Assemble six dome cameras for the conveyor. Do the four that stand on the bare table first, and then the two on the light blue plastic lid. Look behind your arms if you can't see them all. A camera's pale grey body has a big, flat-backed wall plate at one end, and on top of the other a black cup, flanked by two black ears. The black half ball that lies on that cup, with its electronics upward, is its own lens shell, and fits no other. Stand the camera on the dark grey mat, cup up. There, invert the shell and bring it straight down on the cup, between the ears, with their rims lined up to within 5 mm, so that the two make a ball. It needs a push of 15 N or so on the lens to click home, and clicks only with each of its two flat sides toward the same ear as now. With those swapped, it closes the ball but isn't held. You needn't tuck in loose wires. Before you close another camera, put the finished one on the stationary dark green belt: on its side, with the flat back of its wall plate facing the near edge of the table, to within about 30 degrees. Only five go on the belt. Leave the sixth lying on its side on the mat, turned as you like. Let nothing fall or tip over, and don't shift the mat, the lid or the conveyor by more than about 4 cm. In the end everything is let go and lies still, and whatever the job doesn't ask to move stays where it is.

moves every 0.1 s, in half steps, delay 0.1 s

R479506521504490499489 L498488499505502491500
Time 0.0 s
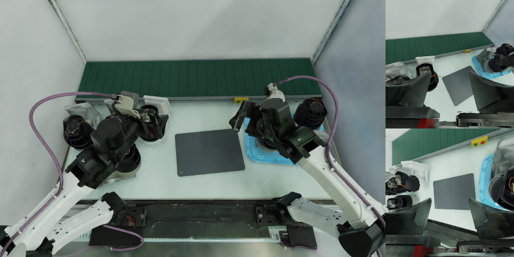C559 R543676360470557576590544502086 L471656359540513591591482462087

R458512542509478497489 L495474496508506480500
R446514555514472496492 L495468494512508474500
R436512566520466496500 L499460496514510467500
R433500572525464499500 L506450493517514463500
R434490572527464500500 L510446495517514463500
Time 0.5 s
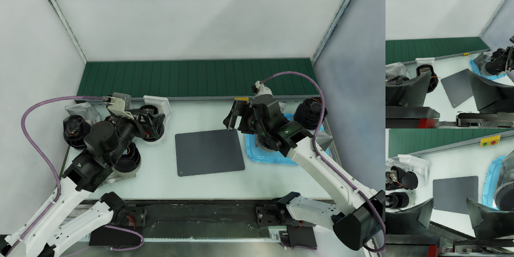C559 R537682366463559572590541512076 L468653359541506591589476461087

R431490575529462500500 L510450495515516463500
R429488577531460501500 L511446493518518461500
R433478572530464503500 L509448490517516463500
R426470574534460504500 L508442488520518460500
R421460576539458503500 L508438486521520458500
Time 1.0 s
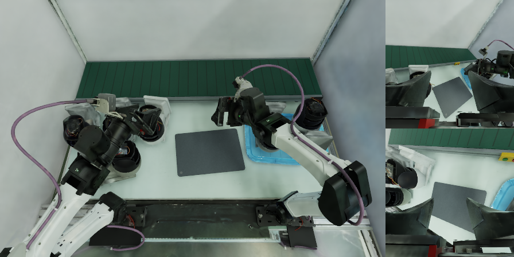C559 R526690377451557567587537532076 L467647359544491589581462456087

R431450569538462505500 L505444489519516464500
R429456569538460505500 L506438487520518460500
R425460567538456505500 L507432483523520459500
R439458557534464506500 L505446485520516466500
R433464555534460504500 L505456485515512477500
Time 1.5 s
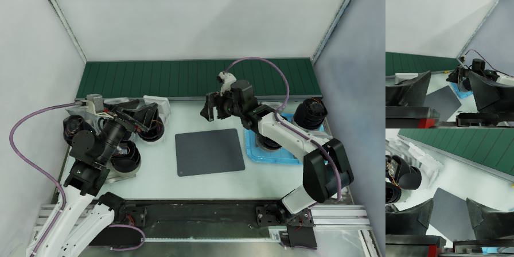C559 R515692387438550560578532554076 L466640359545474585570450448087

R432466553537456503500 L509468484512512487500
R420466559541450504500 L508476488509510492500
R415474560541446502500 L507484492506508493500
R417480552539444501500 L504488493506506495500
R417476548541444502500 L504492495505504497500
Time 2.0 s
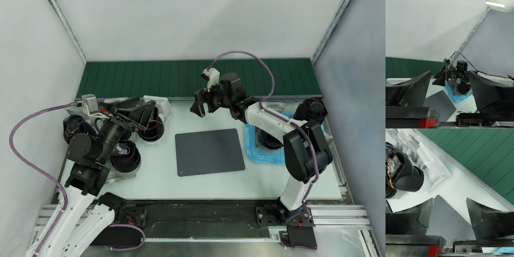C559 R503695395425545548562524575076 L467635357546467582564448443087

R416474544541442504500 L503498497
R416476537539442503500
R439474523532456503500
R445480515527458502500
R450486506523460501500
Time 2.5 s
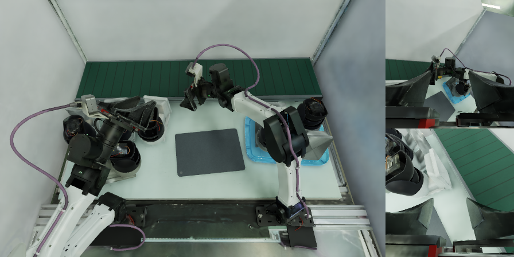C559 R492697404414539533539510592076 L467635357547465581562449441087

R445486511523460501500
R456490501516470501500
R462496493513472500500
R463492491513474500500
R459486496512474502500
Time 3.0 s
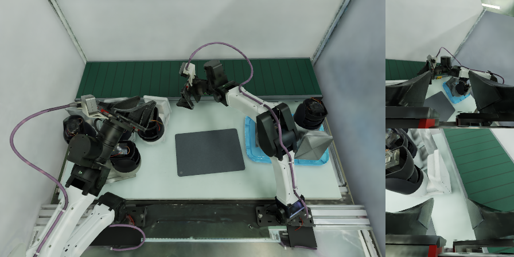C559 R486698407410538522525502597076 L467635357547465581562449441087

R461488497512476502500
R464492493510478501500
R467492492508478500500
R467492492508478500500
R471488491508482502500
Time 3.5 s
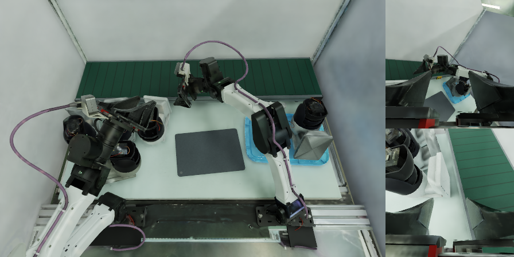C559 R482699409409538516516497599076 L467635357547465581562449441087

R477488487506484502500
R481488486504488501500
R481486486503490503500
R483484489505490504500
R483486489503490503500
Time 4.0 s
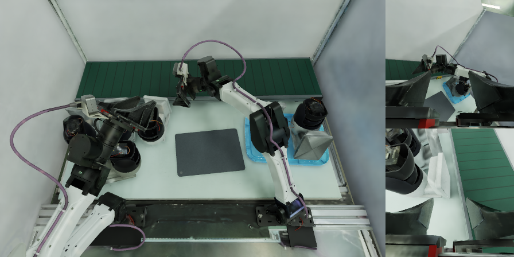C559 R481699409409539513512495599076 L467635357547465581562449441087

R484486491503492503500
R487488494503494503500
R495496496
hold
R503502503
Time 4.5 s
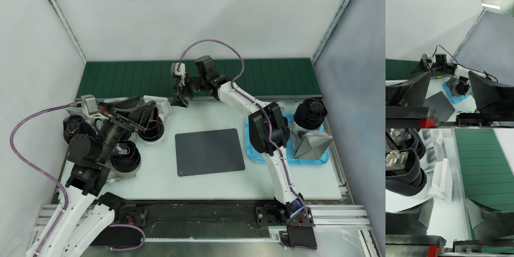C559 R478697407408537510508493599076 L467635357547465581562449441087

R503502503
R503502503
R503502503
R503502503
R503502503
R503502503
R503502503
R503502503
R503502503
R498512485500500500491
R493520469500498500491
R480530461498496499484
R466514459502496501489
R439486475509496505492
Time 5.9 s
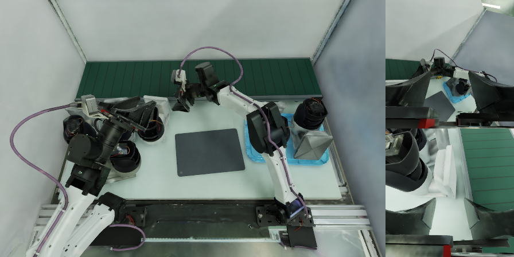C559 R479705404408539507507497600062 L467635357548465581562448441087

R422486489509498505500
R416498502505502504500
R414510516503504503500
R442512514500506500500
R468504509498508499500
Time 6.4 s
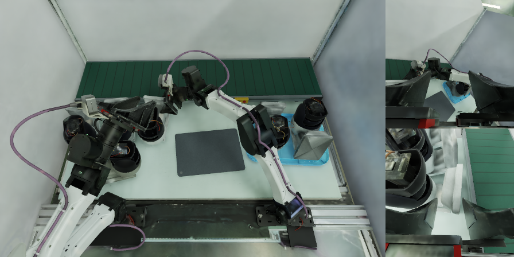C559 R465707402407537504502493600057 L467635357548465581562448441087

R489492507498508499500
R496480507500508500500
R496480507502506501500
R494480507502506501500
R494480505
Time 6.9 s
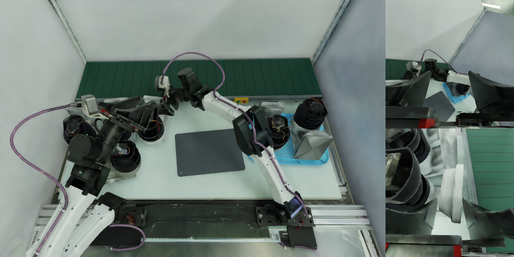C559 R463709403408538506504494600057 L467635357548465581562448441087

R496484501
R497490497499502502460
R497494495500500500460
R497494495500498500460
R499494496500500500460
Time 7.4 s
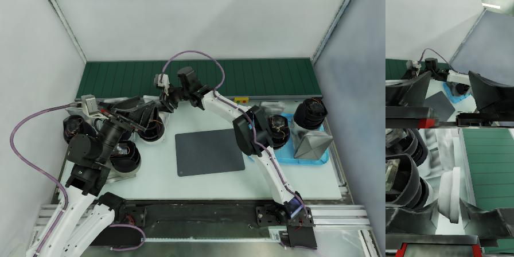C559 R462707403408537508506494600043 L467635357548465581562448441087

R499494498500500500460
R499494496500498500460
R499472498
R499450498
R501430496
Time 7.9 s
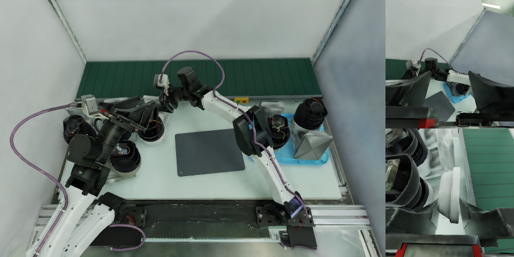C559 R462707403408539508506494600043 L467635357548465581562448441087

R502412499503500505490
R517398491505508506490
R532384483508516507490
R538376478510518507490
R547356468512524508490
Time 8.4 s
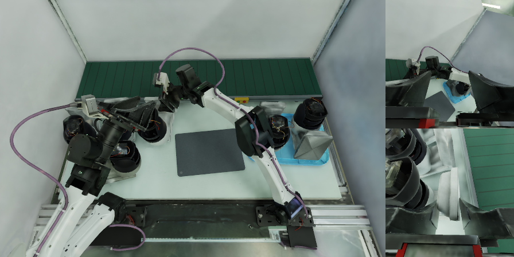C559 R466705401412547511512497599043 L467635357548465581562448441087

R549348469514530510490
R548362471514530510490
R555374469513534512490
R559384470513536512490
R556400475513536512490
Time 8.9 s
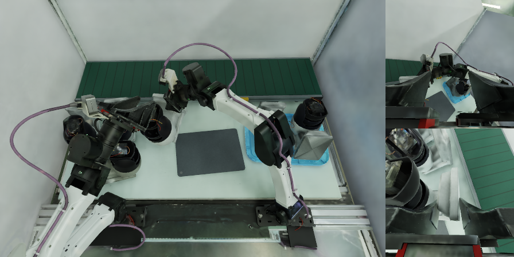C559 R477692394419552527528494596043 L467635357548465581562448441087

R555402477516538515490
R557402475520540518490
R552410478519536520490
R554412479522538525490
R553410483526542531490
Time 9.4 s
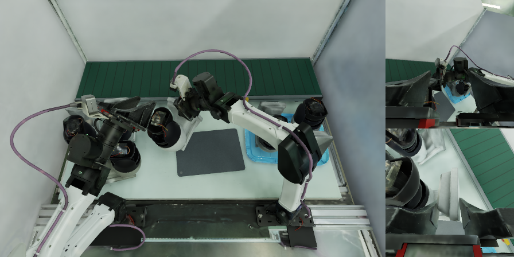C559 R490688384430556544547491588043 L467635357548465581562448441087

R546418487526538531490
R548422485528538533490
R545422489531540536490
R542426494531538536490
R545432489529540536490
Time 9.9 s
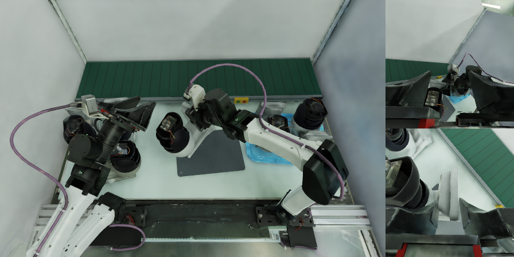C559 R503689375440553560564487576043 L467635357547465581562448441087

R543432488531542536490
R541434489530540538490
R544444484527542535490
R544450484525544535490
R547456483525546535490
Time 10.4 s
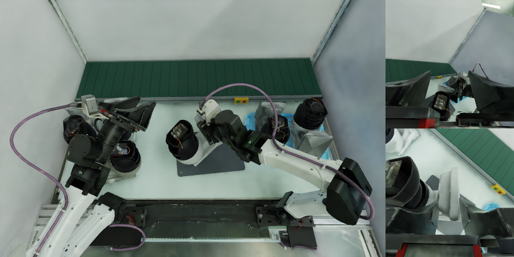C559 R514691365452549573577484562043 L467635357547465581562448441087

R548468479522546532490
R548474479520548531490
R545476482518548530490
R534474491516542530490
R530482498513536527490
